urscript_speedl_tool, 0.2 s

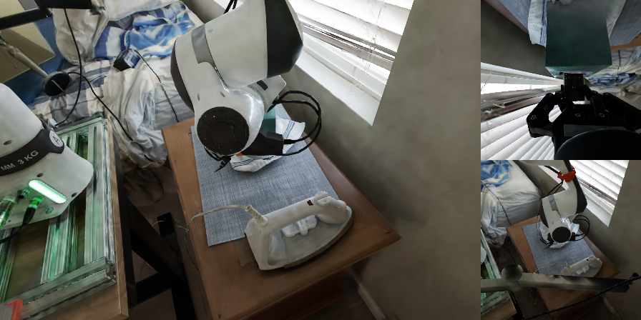R -19 357 545, 9 44 89, -100 0 10, 51. Camera 542, -10 74 67, 99 14 0

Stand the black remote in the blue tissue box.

speedl(in_tool([-0.002, 0.000, 0.000, 0.00, 0.00, 0.00]), a=5)
rq_move(223)
